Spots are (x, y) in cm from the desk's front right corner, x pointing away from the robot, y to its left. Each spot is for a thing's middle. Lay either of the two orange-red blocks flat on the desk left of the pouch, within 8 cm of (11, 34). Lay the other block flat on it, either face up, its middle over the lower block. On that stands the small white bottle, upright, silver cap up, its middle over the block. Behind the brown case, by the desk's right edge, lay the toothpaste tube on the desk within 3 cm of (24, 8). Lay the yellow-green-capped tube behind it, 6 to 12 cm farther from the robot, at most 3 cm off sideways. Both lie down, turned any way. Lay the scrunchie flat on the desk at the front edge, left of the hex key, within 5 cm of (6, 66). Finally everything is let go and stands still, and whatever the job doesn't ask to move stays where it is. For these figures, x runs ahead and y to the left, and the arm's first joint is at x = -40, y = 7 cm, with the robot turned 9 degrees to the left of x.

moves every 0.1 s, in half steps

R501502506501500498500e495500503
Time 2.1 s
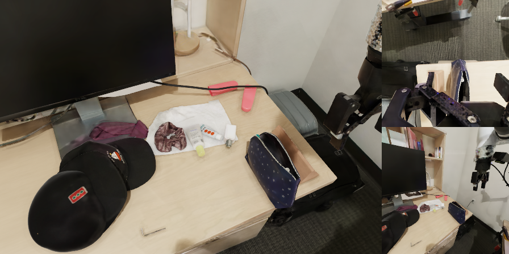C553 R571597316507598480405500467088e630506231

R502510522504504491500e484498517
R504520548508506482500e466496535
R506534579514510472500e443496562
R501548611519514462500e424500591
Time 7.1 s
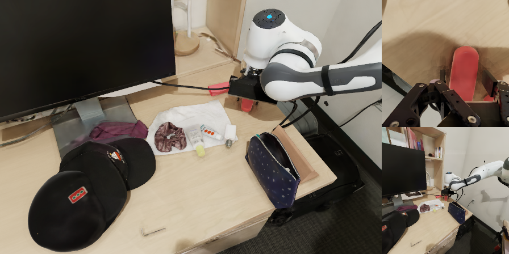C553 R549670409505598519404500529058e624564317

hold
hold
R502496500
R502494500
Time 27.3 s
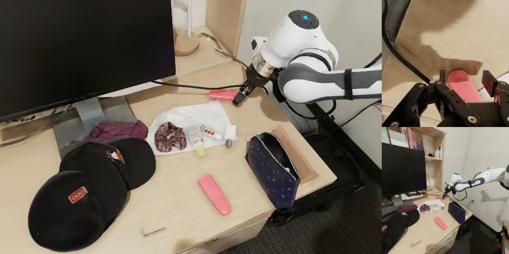C553 R541667411474594520442501419059e638572318

R475516515
R482516509
R490516502
R494514501
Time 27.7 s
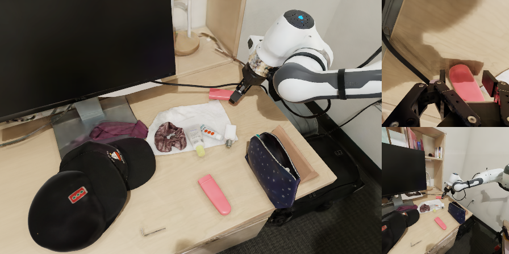C553 R539668413473594521442502419059e636574318

R496514499
R495514497
R495512497
R495508497
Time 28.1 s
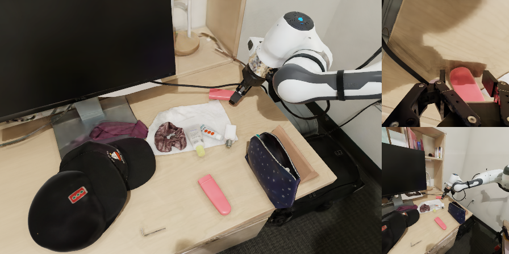C553 R539669413473594520442501419059e636575318

R495502497
R496496499
R498494499
R500494498
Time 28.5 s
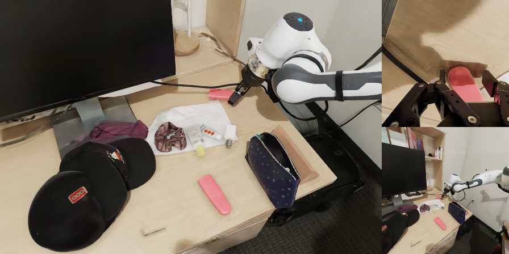C553 R538670413472594520442500419059e636576319

R503498497
R504500499
R504500499
hold
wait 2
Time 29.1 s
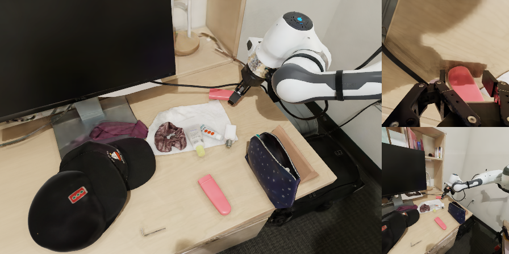C553 R538669413472594520442500419059e636576319

R502500500500500500466
R501500498500500500466
R501500498500500500469
R501500498500500500479
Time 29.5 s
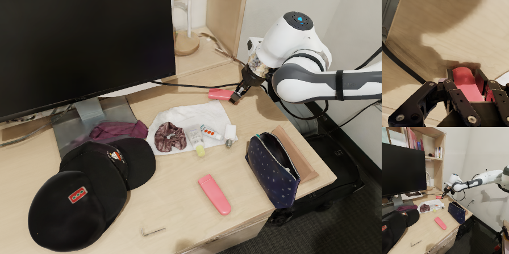C553 R538669413472594520442500419038e636576319

R501500498500500500487
R500500498500500500487
R499500496498500500487
hold
hold
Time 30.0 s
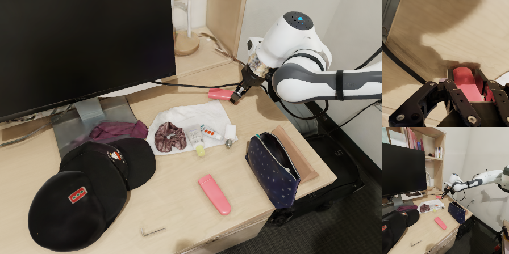C553 R538669413472594520442500419037e636576318

hold
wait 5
R509494479499500494490
R516486459498500490490
R528476433495500481490
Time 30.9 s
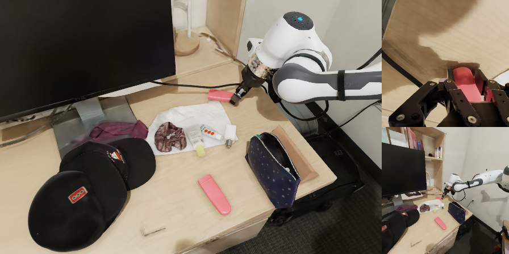C553 R538669410473595517443499418037e637575318

R541468416495502470490
R542456407495506464490
R540448403497508464490
R506436402502518475490
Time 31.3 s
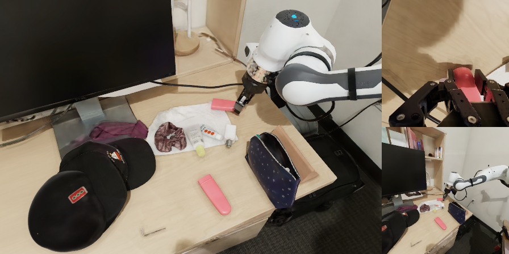C553 R540665396484598512443501418036e638566316

R475428399506528484490
R449422387509540494490
R434418378512546497490
R430420371514548499490
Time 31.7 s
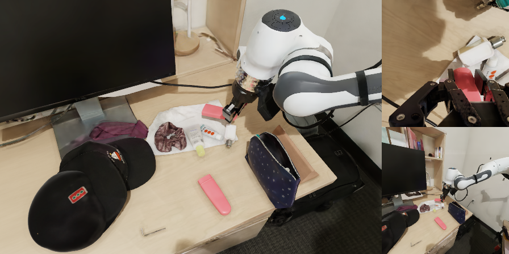C553 R530656378487598514430501429036e636555312

R428422370516548500490
R437434363519550501490
R446444359519550503490
R467464352520550505490
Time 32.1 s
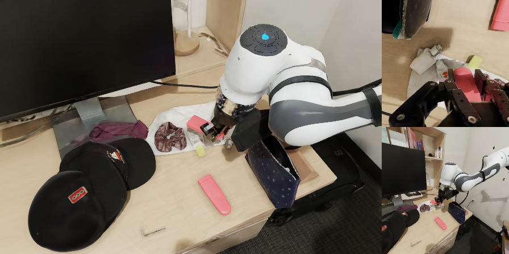C553 R517648355489598518415501447036e630542306

R487480349522550505490
R509502349522550505490
R524516352522550507490
R529522377520544507490
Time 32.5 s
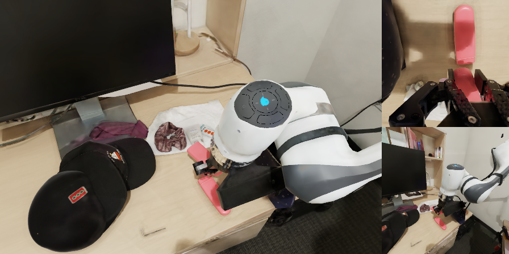C553 R517650329492597525405501468036e625532299

R526522401520538507490
R519520435518526506490
R509516461514516507490
R500522484512508505490
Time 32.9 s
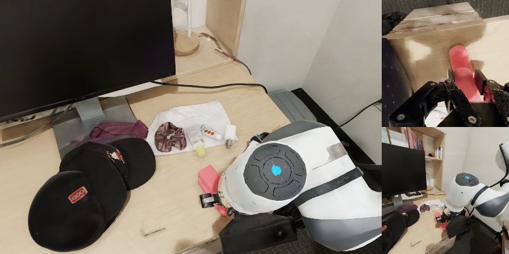C553 R521656315496595529402502480036e621527293

R495528497510504506490
R489518505508504506490
R484506508508502506490
R480496509506502507490
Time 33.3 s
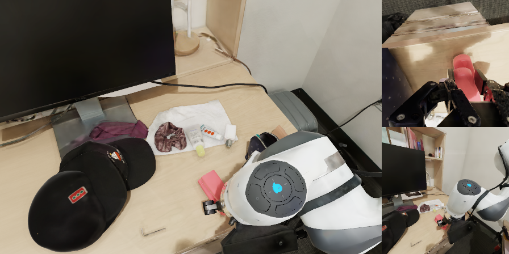C553 R522660314497595531402503481036e619527294

R480492511506502507490
R480490511506502507490
R480490511506500507490
R483490513506500507490
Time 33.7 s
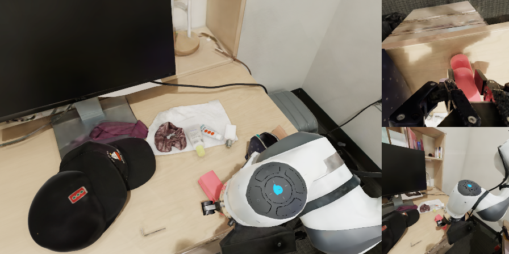C553 R521660314495595531402501482036e619527293

R488490511505500505490
R494492510
R500494506
R500498502
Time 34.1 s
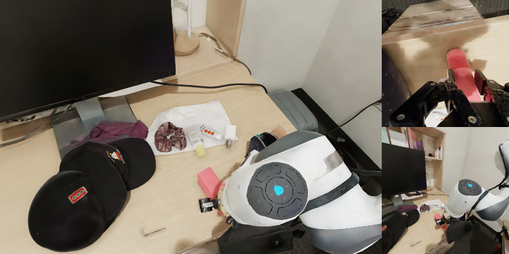C553 R520659315493594533402500482036e618526292

hold
hold
R501502498
R501502498
R501502498
R501502498
R501502498
R501502498
R501502498
R501502498
R501502498
R501502498
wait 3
R501510498
R503518497
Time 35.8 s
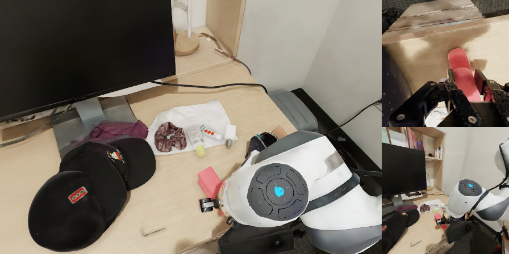C553 R520659315494594534402500482036e617526292

R503526495
R501532496
R499534494
R496534493
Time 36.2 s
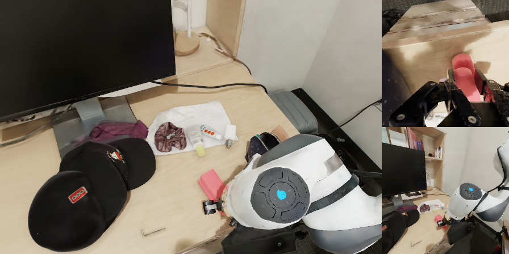C553 R522663315494594533402500481036e617528294

R492524494
R490516494
R489508497
R489506499
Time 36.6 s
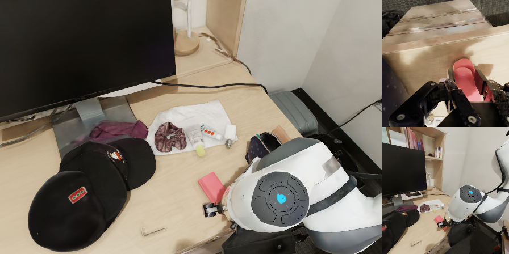C553 R522664315494594533402500481036e617529295

R489506499
R489506499
R492506500
R494506500
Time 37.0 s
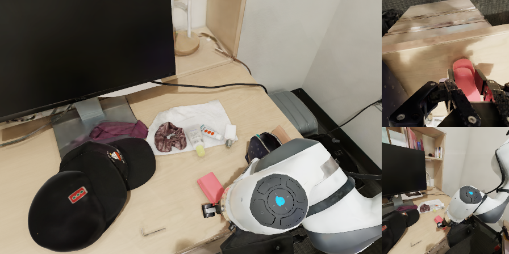C553 R521664314493594534402500481036e616529295

R498506500
R500506500
R500506500
R500506500
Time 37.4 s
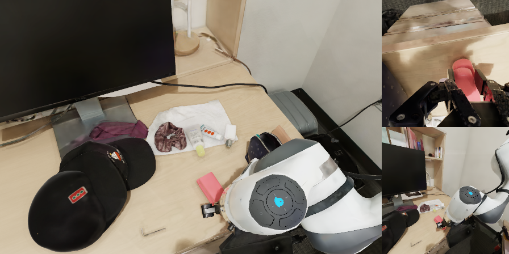C553 R521664314493594534402500481036e616529295

R500504500498500499519
R500504500498500499519
R500504500498500499519
R500502502500500498510
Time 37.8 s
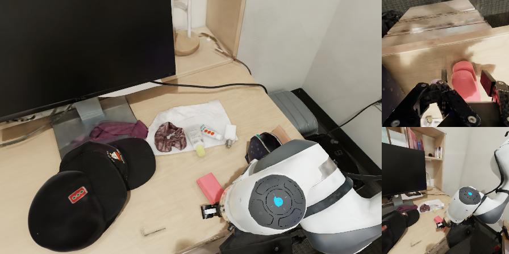C553 R521665314493594533402499482054e616530295

hold
R501496504
R501496504
R503496503
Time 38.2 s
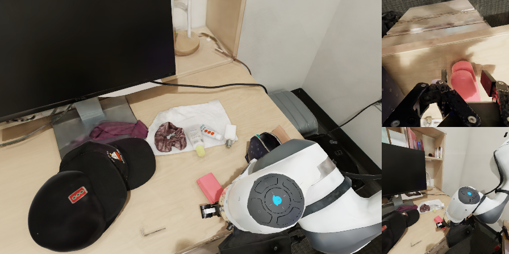C553 R521666314493594533402499482055e616530296

R502496501
R502496501
hold
R501474496
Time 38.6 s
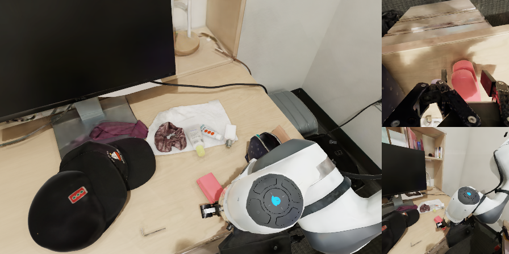C553 R521665314494594533402500481055e616530296

R502450493
R499432511498500499500
R498420533498500499500
R491430581491498496500
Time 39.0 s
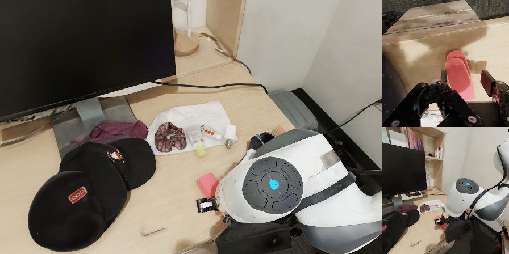C553 R518657316494595530402500481055e618528294

R480444616486494495500
R465462647480492495500
R452478661474492496500
R445500658468492498500
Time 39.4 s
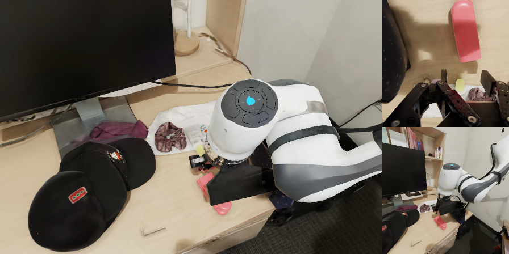C553 R515648338497597525403503477055e620532298

R441518651467492498500
R446528621471492499500
R452532595475494498500
R465528556481498499500
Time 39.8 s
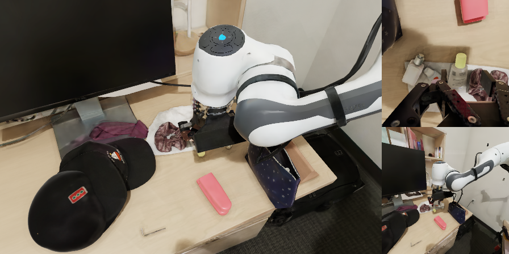C553 R509650356497599514404501473055e617544307

R477520531487500499500
R487514514494502500500
R498508509
R504506507
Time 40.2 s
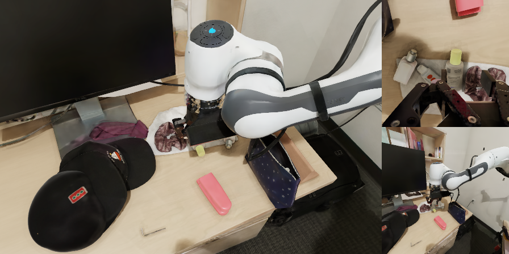C553 R506651358497599510404500472055e614549310

R506506509
R506506507
R503506503
hold
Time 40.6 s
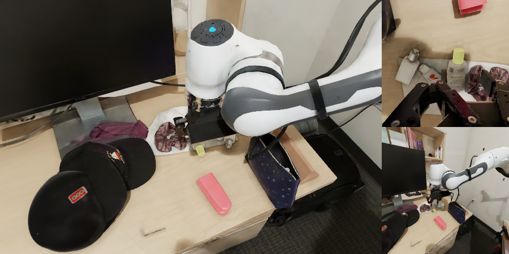C553 R507652359498599510404500473055e614549310

hold
hold
hold
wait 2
R501518504500500500496
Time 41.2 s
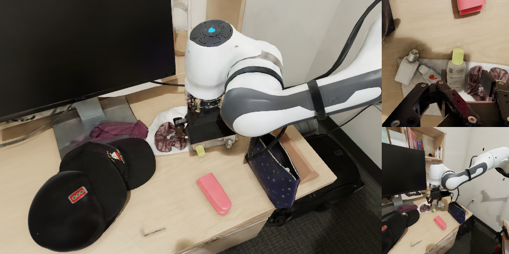C553 R506652358498599510404500473055e614550310

R501538506
R500564508500502502500
R495584512
R491576513
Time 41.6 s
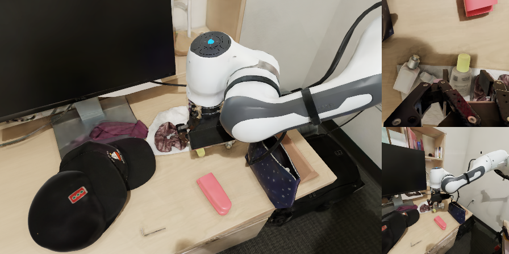C553 R508660359499600508404502474051e613552311

R489562513
R486540512503502505500
R486526512503502505500
R486518510505502505500
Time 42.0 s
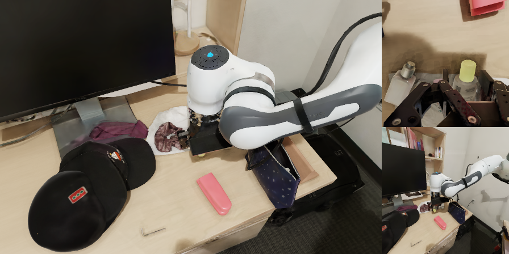C553 R508667359499600507404501474051e612557313

R486518510505502505500
R488514509505502505500
R489510507505502505500
R489504507505502505500
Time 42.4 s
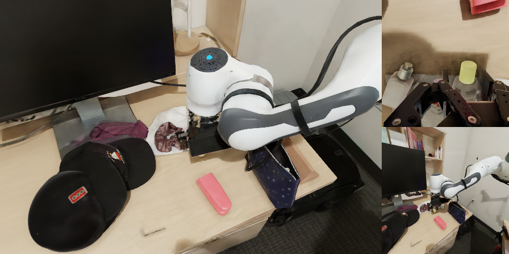C553 R507669360499600507403501474051e611558313

R491502506507502502500
R491502506507502502500
R491502506507502502500
R493502504505502503500
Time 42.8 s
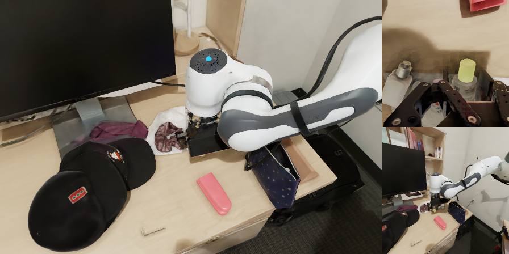C553 R507669360499600508404501474051e611558313

R497502503
hold
hold
hold
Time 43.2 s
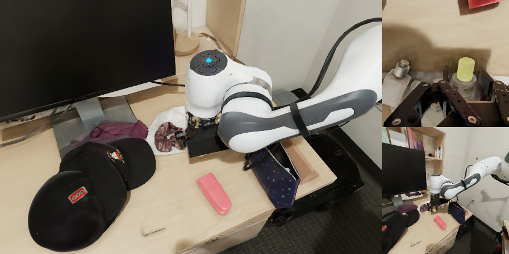C553 R506669361498600510403500475051e611559313

hold
hold
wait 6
R501500498500500500470
R501498498500500500470
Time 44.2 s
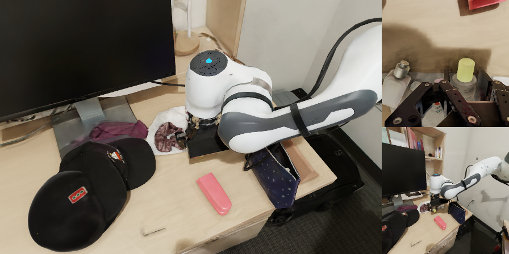C553 R506669361498600510403500475043e611559313

R502498500500500500473
R500498500500500500483
R500498500500500500487
R500498500500500500487
R500498500500500500487
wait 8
R500472500
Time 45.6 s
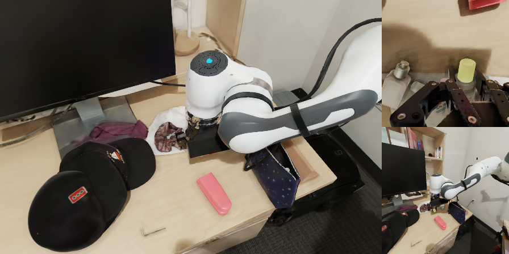C553 R506669361497600510403500475033e611558313

R500446500
R513422511500506500490
R533410523499514496490
R561426544499534494490
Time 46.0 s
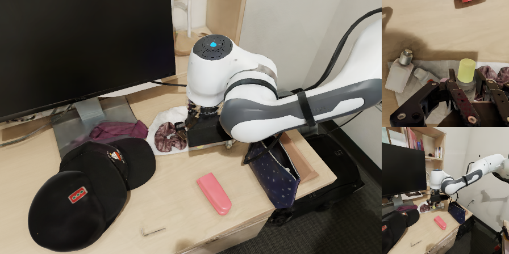C553 R506660364495599510402498479033e614555313

R580446562499554494490
R596468579497570495490
R604482591497580495490
R606492601497584495490
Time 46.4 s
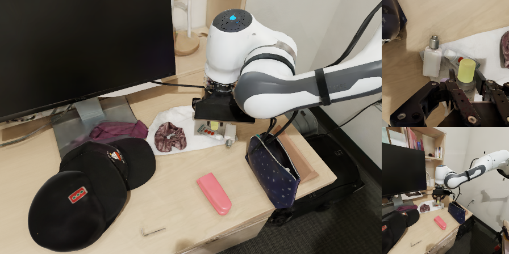C553 R520655375499599511401498512033e619552311

R603496604497588497490
R596502604497588497490
R594506602497588497490
R580512589495578497490
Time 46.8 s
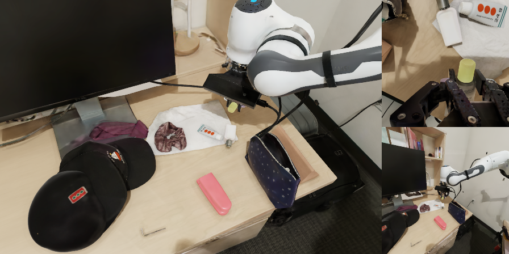C553 R536655391504599510415498553033e621553312

R566518574495568497490
R543528555495546497490
R527538543493526498490
R508550525494514500490
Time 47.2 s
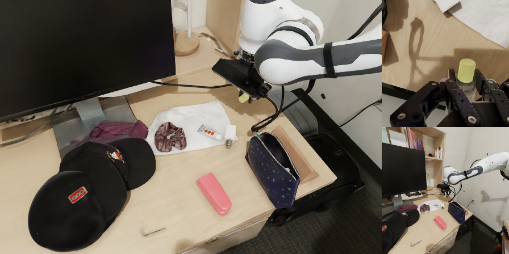C553 R545657400507599510430498571033e621555313

R497558513492508500490
R491556504494504500490
R488552503
R487544505
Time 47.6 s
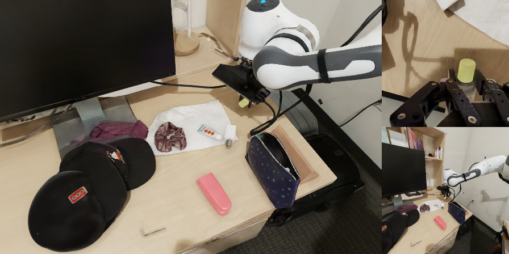C553 R546664400507600507431500572033e620558315

R490538509
R490534511
R492532510
R492532510
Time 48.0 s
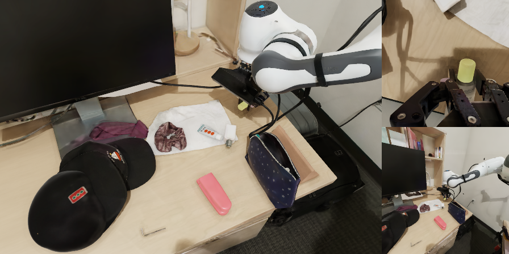C553 R546666400507600506431500572033e620560315

R492532510
R492528510
R490522511
R490518511
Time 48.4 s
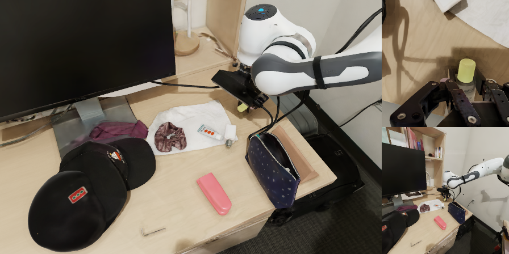C553 R545668400507600506431500572033e620561315

R493516512
R492516510
R494516510
R494516508
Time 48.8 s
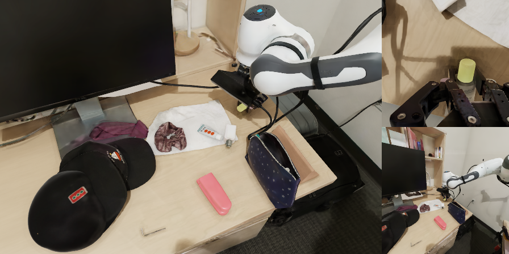C553 R545669401507600507431500573033e619562316

R493512506
R497506505
R500504500
R504504499
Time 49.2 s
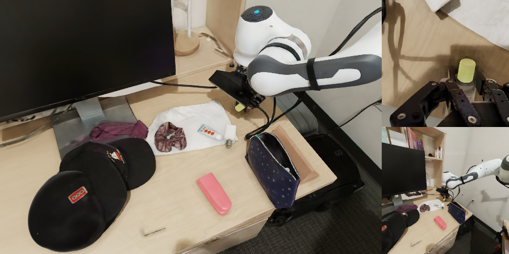C553 R544670402507599507431500573033e618563316

R503504497
R503504497
R503504495
R503504495
R503504495
R503504495
R503504495
R503504495
R503504497
R503504497498500500519
R503504497498500500519
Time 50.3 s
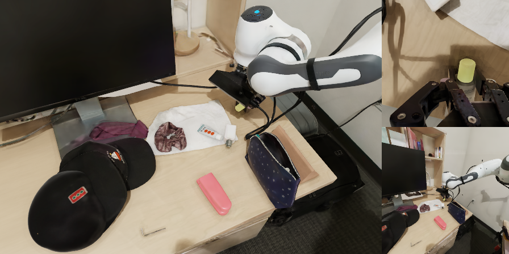C553 R544670402507600507431500573038e618563316

R503504497498500500519
R501498498500500500510
R498492500
R498492500
R498492500
R498492500
R498492500
R498492500
R498492500
R498466499
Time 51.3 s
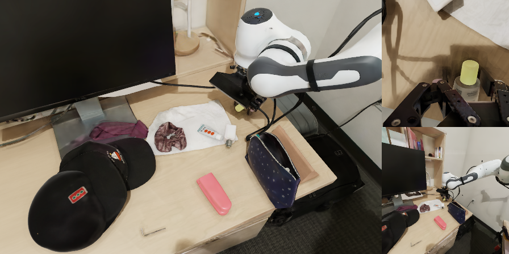C553 R544671401507600506432500573052e618563316

R495440497
R491426488500488500500
R490422478500476498500
R486438462498458499500
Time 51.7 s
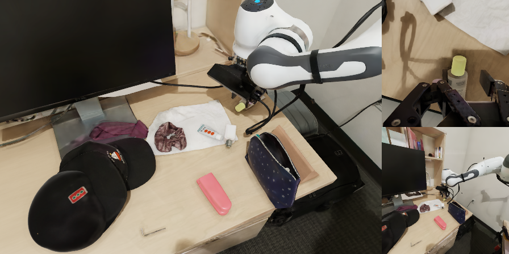C553 R541662402506600508427498568052e618560315

R484456452497446497500
R481470443497432497500
R479476439499424496500
R475476440501416498500
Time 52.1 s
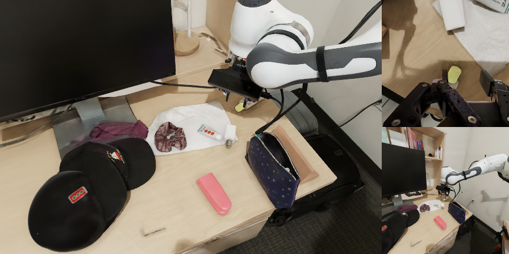C553 R536657395503600508408500540052e620556314

R473476441501414498500
R471478443504412499500
R469480444504412499500
R468484446504412501500
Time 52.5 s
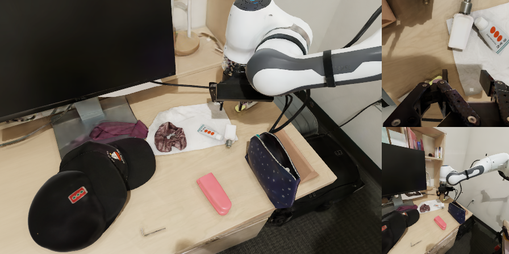C553 R529655386500600508400500497052e622555313

R466484447504412501500
R466486447504410501500
R464488447504410501500
R462492448505412503500
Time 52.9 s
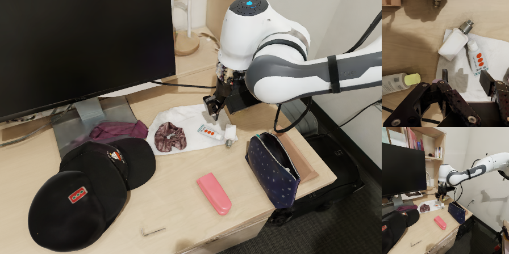C553 R523653378497600507412500453052e624554313

R461494450503416503500
R465498459501428504500
R469500469501440506500
R481502482501462504500
